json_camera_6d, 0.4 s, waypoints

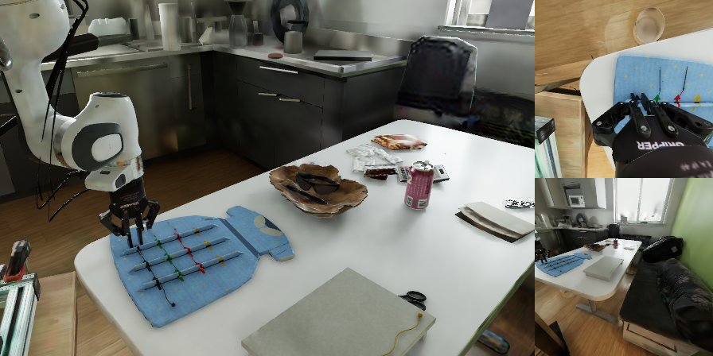R -309 146 956, 0 90 43, 86 -22 46, 20. Camera 572, 0 -90 -44
{"arm": {"position": [-0.309, 0.146, 0.956], "rotation": [-0.508, -0.371, 0.777, 0.861, -0.220, 0.458], "gripper": 0.020}}

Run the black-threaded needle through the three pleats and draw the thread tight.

{"arm": {"position": [-0.308, 0.145, 0.952], "rotation": [-0.518, -0.373, 0.769, 0.855, -0.228, 0.465], "gripper": 0.020}}
